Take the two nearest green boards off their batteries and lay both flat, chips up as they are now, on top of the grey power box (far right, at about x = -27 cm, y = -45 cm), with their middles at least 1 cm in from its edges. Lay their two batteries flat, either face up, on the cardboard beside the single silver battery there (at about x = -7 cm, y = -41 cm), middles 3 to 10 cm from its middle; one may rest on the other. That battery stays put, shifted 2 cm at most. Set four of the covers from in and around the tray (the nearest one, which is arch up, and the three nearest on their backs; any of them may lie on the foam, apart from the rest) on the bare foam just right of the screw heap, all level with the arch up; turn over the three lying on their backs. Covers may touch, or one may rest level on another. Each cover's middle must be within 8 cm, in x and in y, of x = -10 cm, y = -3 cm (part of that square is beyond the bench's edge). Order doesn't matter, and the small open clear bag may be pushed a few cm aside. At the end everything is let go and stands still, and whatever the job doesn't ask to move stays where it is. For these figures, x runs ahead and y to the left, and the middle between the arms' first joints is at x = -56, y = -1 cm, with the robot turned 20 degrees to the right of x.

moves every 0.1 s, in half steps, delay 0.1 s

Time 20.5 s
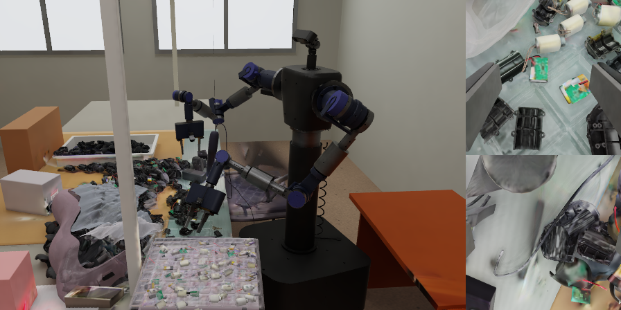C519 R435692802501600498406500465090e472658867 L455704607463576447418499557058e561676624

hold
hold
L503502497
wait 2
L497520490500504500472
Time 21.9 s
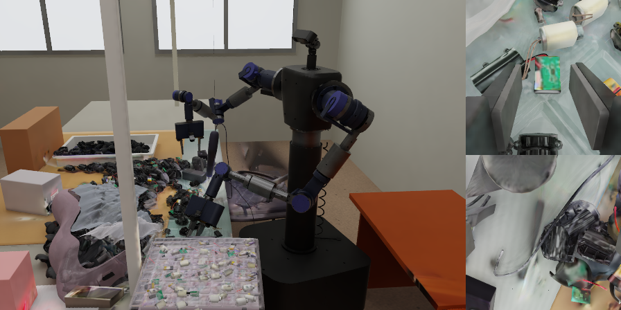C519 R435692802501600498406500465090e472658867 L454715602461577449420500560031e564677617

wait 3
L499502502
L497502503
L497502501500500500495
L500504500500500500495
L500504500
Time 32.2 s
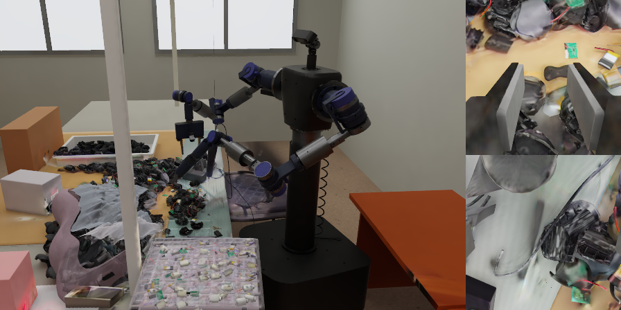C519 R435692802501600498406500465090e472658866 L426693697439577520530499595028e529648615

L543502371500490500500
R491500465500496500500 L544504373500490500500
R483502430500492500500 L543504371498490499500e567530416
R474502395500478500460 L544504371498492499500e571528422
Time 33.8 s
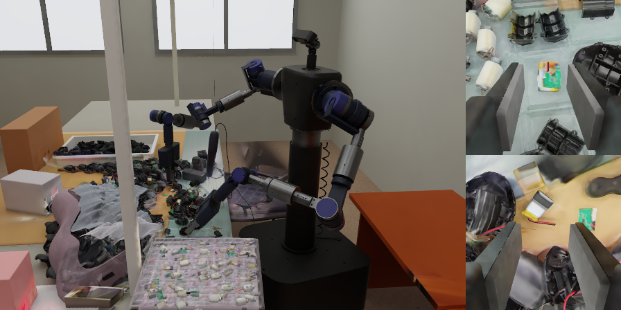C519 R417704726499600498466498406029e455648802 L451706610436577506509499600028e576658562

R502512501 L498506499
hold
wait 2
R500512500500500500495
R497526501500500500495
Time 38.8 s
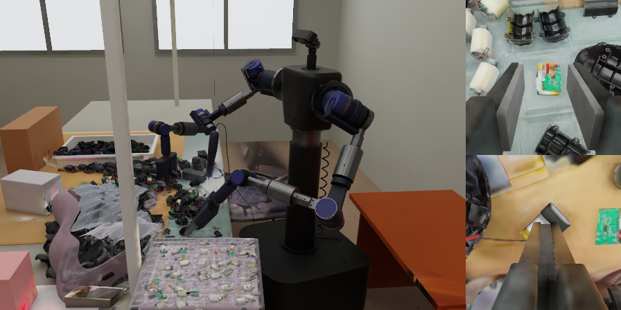C519 R413716727500600498467498406000e462654799 L450708610436577506509499600028e576658562

R498490506
R499492502
hold
hold
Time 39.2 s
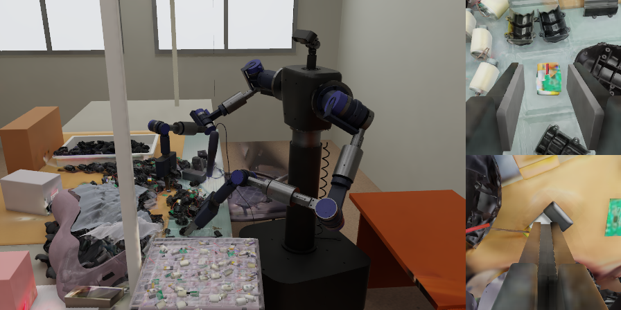C519 R412715728500600498466499406000e461654800 L450708610436577506509499600028e576658562

hold
R498478476500496500529
R496454452500494500529
R496472435500492500514
R500500500500500500508
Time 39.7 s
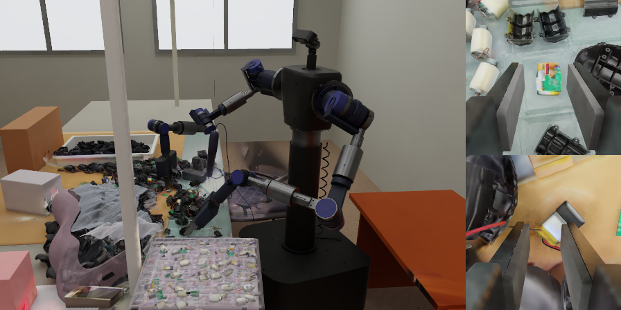C519 R413715730501600503467503406019e461653799 L450708610436577506509499600028e576658562

R500500500500500500508
R505500515503500499508
R503500514503500499508
R502502505503500499508
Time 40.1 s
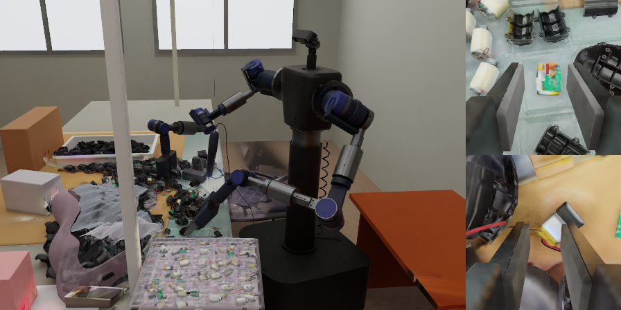C519 R413715730501600502468503405019e461653799 L450708610436577506509499600028e576658562

R501502503501500498508
R502500513501502498508
R502498513503502499508
R503500510503500499508
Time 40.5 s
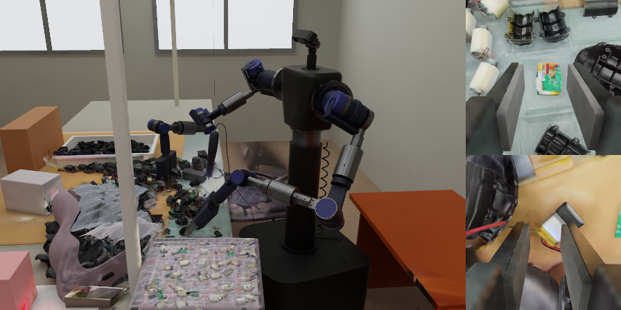C519 R413715730501600502468502405019e461653799 L450708610436577506509499600028e576658562

R504498508502500501508
R504496508502500501495
R504494508503500499495
R504494501498502499495
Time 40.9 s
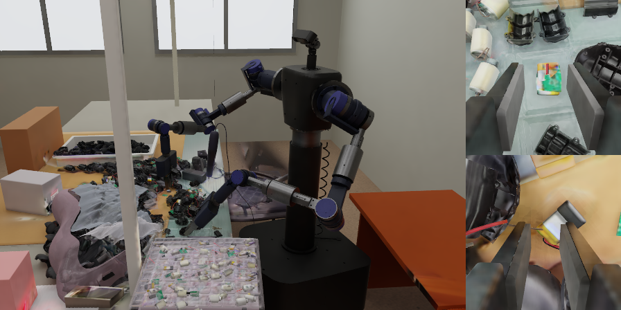C519 R413714731501600503467503406016e461653799 L450708610436577506509499600028e576658562

R505494491496502501495
R510490489495502502495
R500500500500500500495
R500500500500500500500
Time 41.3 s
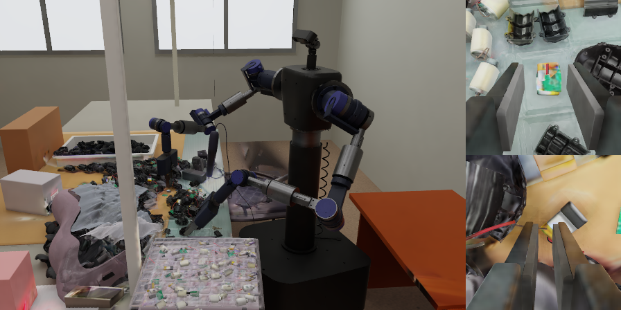C519 R414713731500600502467502406007e461654800 L450708610436577506509499600028e576658562

R503498497
hold
hold
hold
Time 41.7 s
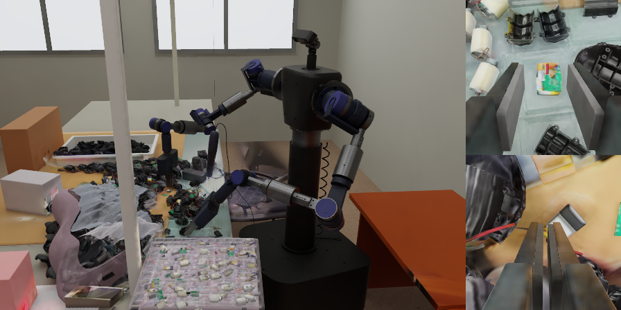C519 R414713731500600502467501406003e461654800 L450708610436577506509499600028e576658562

hold
R503492492
R508486484496500501500
R513480477
R511474474
R507474469
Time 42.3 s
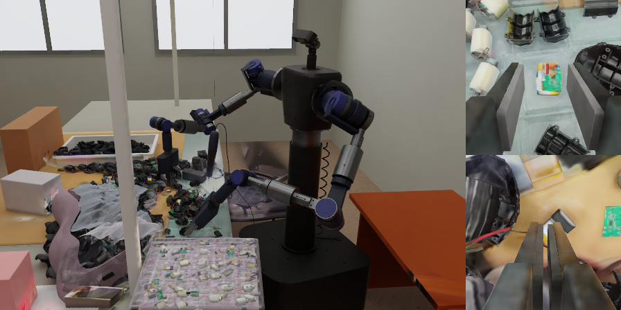C519 R415710728500600500466500406003e461653799 L450708610436577506509499600028e576658562

R502472465
R489480460497500501526e503480456
R478486456497500501526e503474450
R478498460500500500510
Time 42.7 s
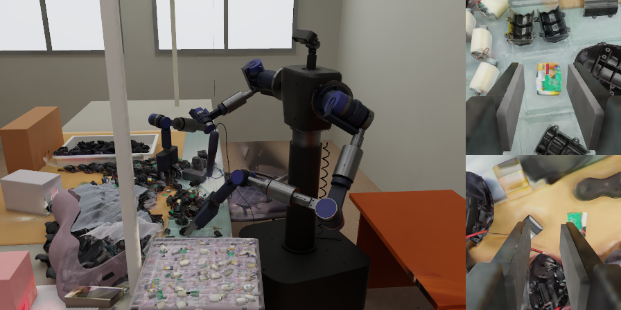C519 R415706721500600499466500406024e461650792 L450708610436577506509499600028e576658562

R478504467
R489514483
R498520493
R501514498
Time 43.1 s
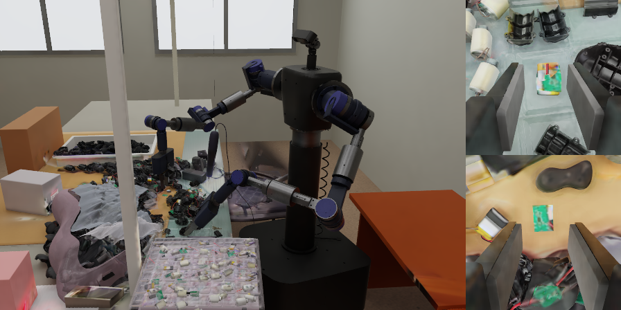C519 R411707715500600499465499406029e461645786 L450708610436577506509499600028e576658562

R500504500
hold
hold
R500514500500492500500
R499526502500486500500
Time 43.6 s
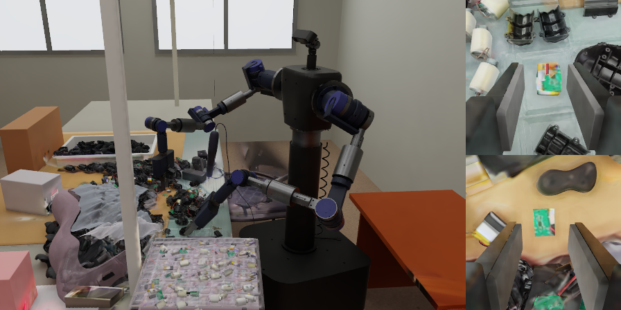C519 R411709715500600499467499406029e461646786 L450708610436577506509499600028e576658562

R501528503500492500500
R500524500
R500522500
R500518500
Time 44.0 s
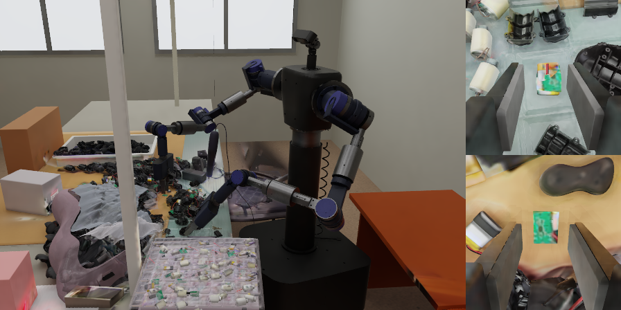C519 R411714716500600499471499404029e462647786 L450708610436577506509499600028e576658562

R502514501e513508492
R502510501e514508490
R503506499
hold
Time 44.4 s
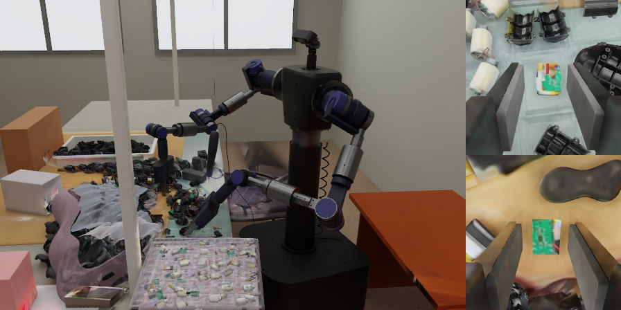C519 R411716716500600499471499404029e464649785 L450708610436577506509499600028e576658562

hold
hold
hold
R500502500
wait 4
R500500500500500500495
R500500500500500500495
R500500500500500500495
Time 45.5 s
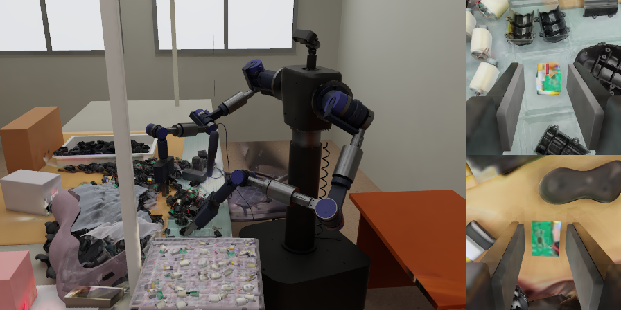C519 R411717716500600499471499404025e464649785 L450708610436577506509499600028e576658562

R500500500500500500495
R500500500500500500495
R500500500500500500495
hold
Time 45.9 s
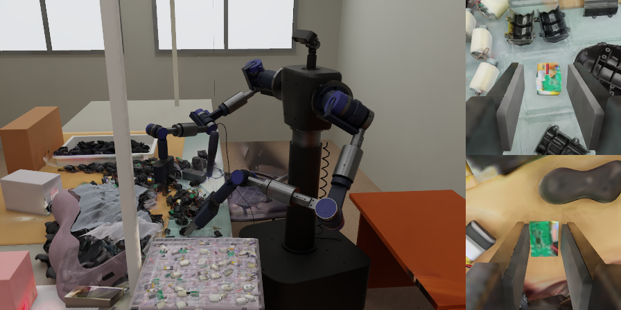C519 R411717716500600499471499404019e464649785 L450708610436577506509499600028e576658562

hold
hold
R500500500500500500507
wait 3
R500484500
R500466500
R501436503500502500500
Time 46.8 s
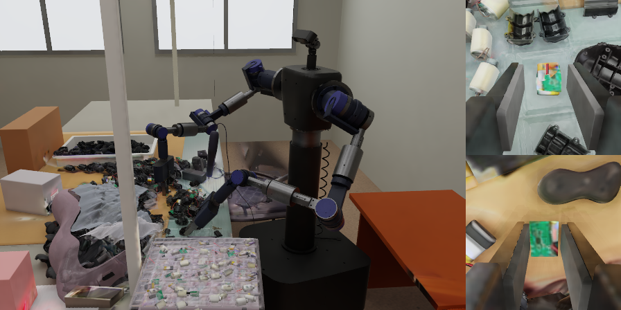C519 R412715715500600499472499404019e464648785 L450708610436577506509499600028e576658562

R502412505500504500500
R517410540500508500500
R533416574500510500500
R545456604500510500500
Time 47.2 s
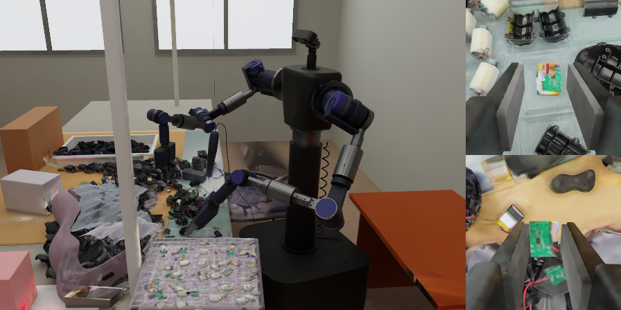C519 R414697720499600499468499405019e462648789 L450708610436577506509499600028e576658562

R551488616500512500500e528570587
R556506627501512498500e535570591
R558504623500512500500
R558506623502512501500
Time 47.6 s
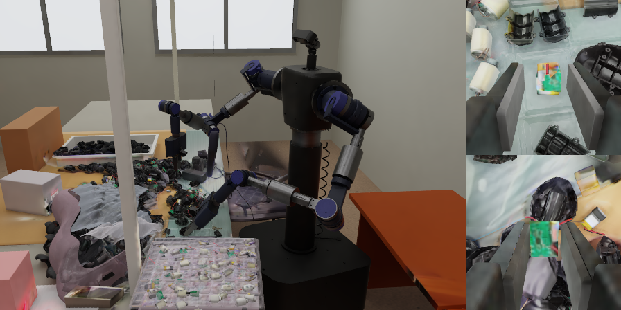C519 R425693744499600499461498408019e467661807 L450708610436577506509499600028e576658562

R556508622503510499500
R545526599501508498500
R535546574500506500500
R518550538
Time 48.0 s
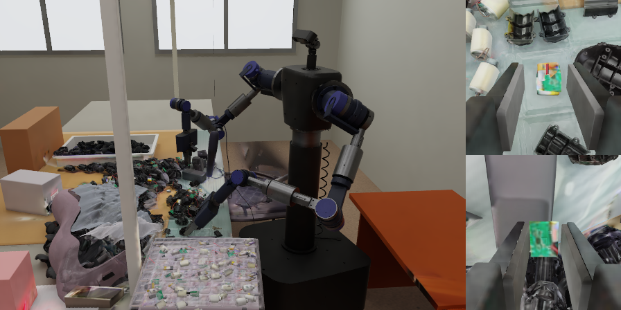C519 R436697766500600499455499411019e474669824 L450708610436577506509499600028e576658562

R506548513
R501532503
R501518503
R500506500500500500514
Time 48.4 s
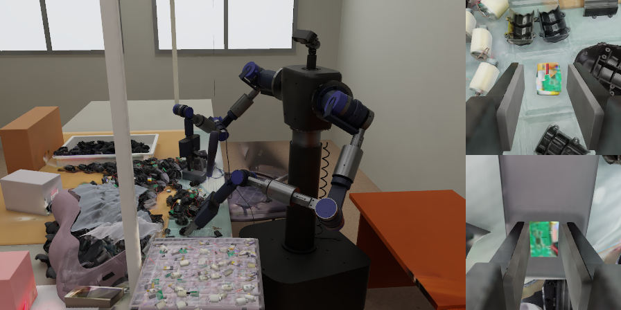C519 R438705769500600499454499411019e479673831 L450708610436577506509499600028e576658562

R500502500500500500510
hold
hold
hold
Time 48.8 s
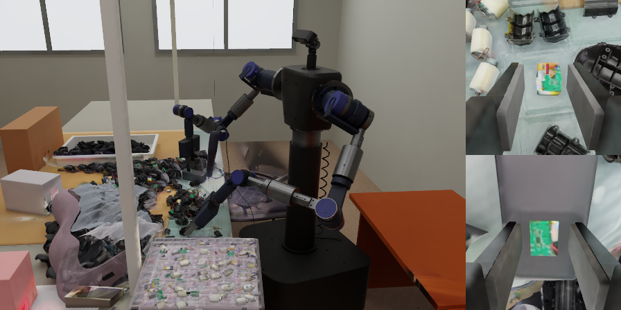C519 R437705769500600499454499411029e479673831 L450708610436577506509499600028e576658563

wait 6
R500478500 L492516504500498500500
R501458498 L485532505500496500500
R499442497 L487530506
R498434499 L490522503
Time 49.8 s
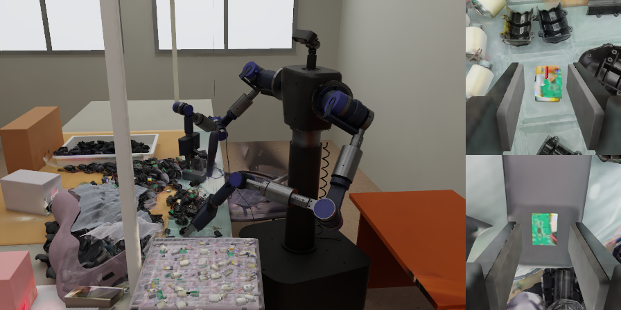C519 R437700770500600499454499411029e477672829 L448711611436576505507500600028e575660564

R498458499 L496512501
R498488499
hold
hold
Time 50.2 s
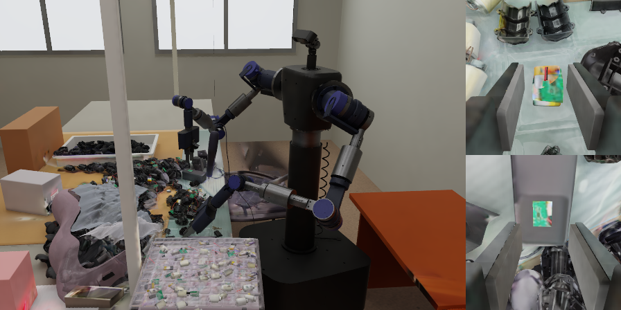C519 R437693769499600499454499411029e474669827 L447713611436576505507499600028e574660565

L497504501
L497508503
L497512501
L497512501
L498506499
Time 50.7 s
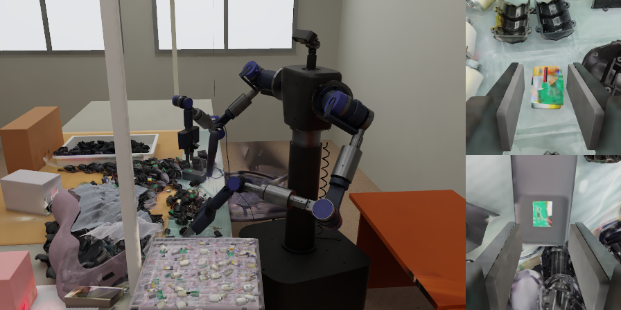C519 R437693769499600499454499411029e474669827 L446715611436576505507499600028e574661566

hold
hold
hold
L500502500
L500502500
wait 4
L500502500500500500495
L500502500500500500495
L500500500500500500495
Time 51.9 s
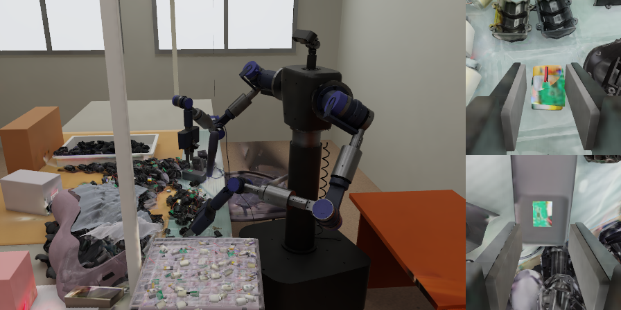C519 R437693769499600499454499411029e474669827 L446716611436576505507499600025e574661566

L500500500500500500495
L500500500500500500495
L500500500500500500495
L500500500500500500495
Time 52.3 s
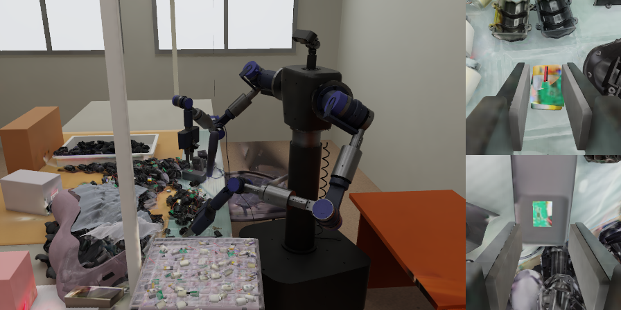C519 R437693769499600499454499411029e474669827 L446716611436576505507499600020e574661566

L500500500500500500495
L500500500500500500507
hold
hold
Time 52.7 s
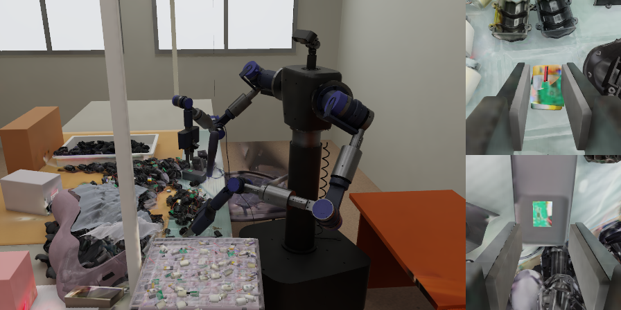C519 R437693769499600499454499411029e474669827 L446716611436576505507499600020e574661566

hold
L508484501
L515466499
L523436500
L532414501500502500500
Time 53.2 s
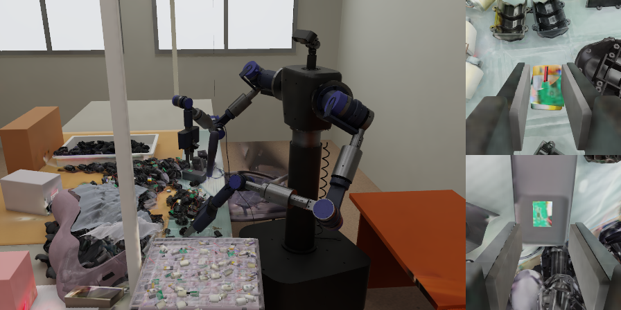C519 R437693769499600499454499411029e474669827 L449712612436577505508500600020e574660565

L519412541500506500500
L502418577500508500500
L476450608502508501500e434520563
L458482621500508500500e427528589
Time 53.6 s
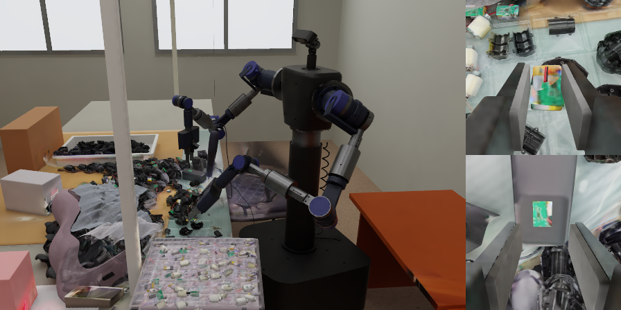C519 R437693769499600499454499411029e474669827 L451695622436577508511500599020e569658566

L455496630500510500500
L453496630501510503500
L451496629501510503500
L453496630500510500500
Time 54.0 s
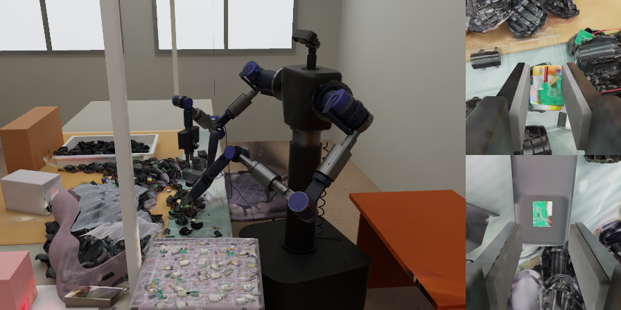C519 R437693769499600499454499411029e474669827 L442694648437577512518499598020e554661584

L454496628500510500500
L454496628500510500500e446492602
L454496628500510500500e450488608
L454496632502510501500
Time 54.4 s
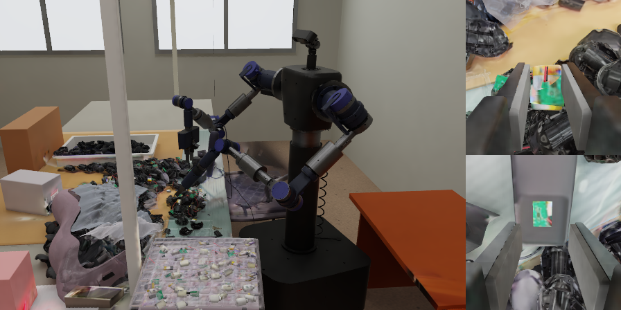C519 R437693769499600499454499411029e474669827 L433695675438577516525499597020e541659604

L453496630499510502500
L453496630499508502500
L452512621500508500500
L451528612500508500500
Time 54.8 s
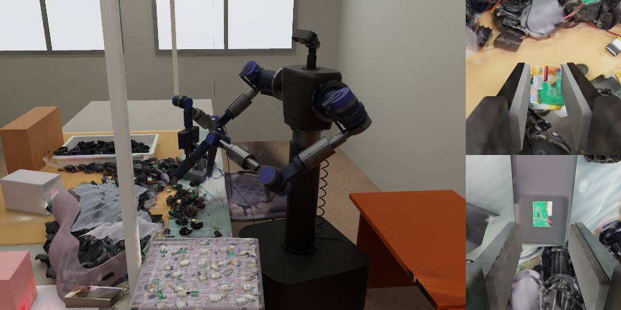C519 R437693769499600499454499411029e474669827 L422695701439577520531500595020e532653625

L458548574
L465558543
L476548519e490480528
L487534508e490482511
